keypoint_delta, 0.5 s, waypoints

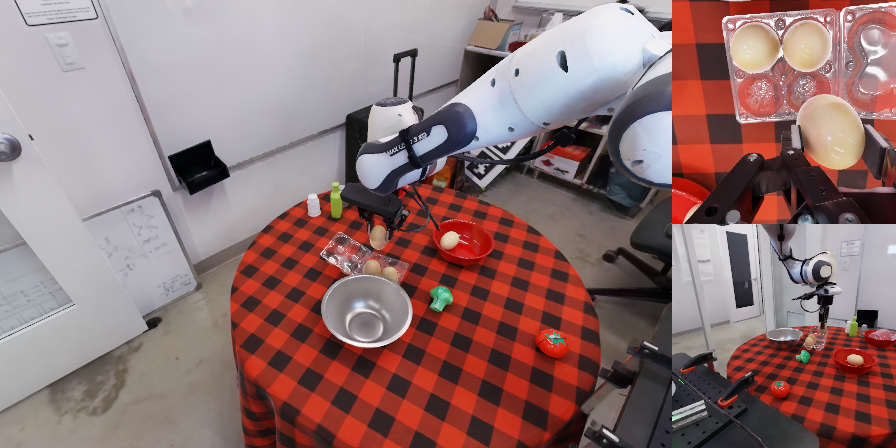R 92 588 685, -2 100 1, -83 -2 56, 46. Camera 699, -2 63 78, 100 4 0

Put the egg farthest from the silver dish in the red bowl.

R504494497472498520538501476
